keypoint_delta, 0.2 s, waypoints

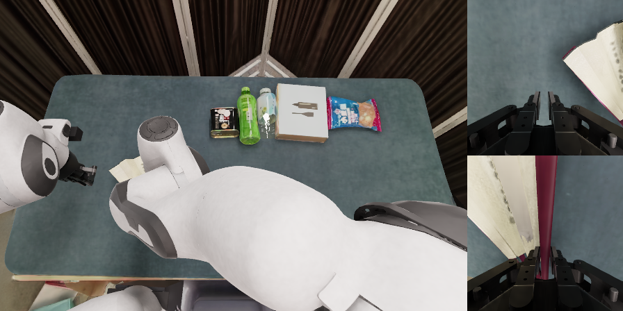R -172 751 165, -13 98 -18, 97 16 17, 14. L -398 707 206, 1 100 -4, 100 -1 0, 12. Camera 846, 1 93 37, 100 -1 0

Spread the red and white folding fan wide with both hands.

R461511514524502495495497493 L489517506494499502506499495
